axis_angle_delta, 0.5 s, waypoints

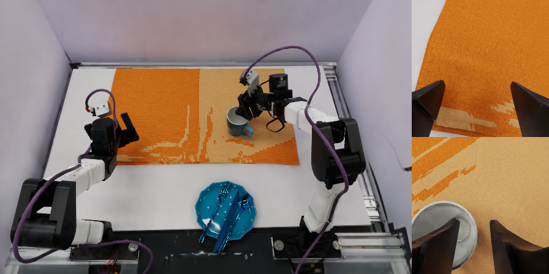R 464 -132 105, 51 67 -54, 79 -61 -1, 39. L 368 292 97, 87 11 -47, 23 -95 19, 85. Camera -168 11 964, 51 -1 -86, -1 -100 1

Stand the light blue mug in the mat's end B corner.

right position: 0.1 -0.1 -0.2; rotation: 0.19 0.04 -0.98 0.8
left position: 0.0 0.0 0.0
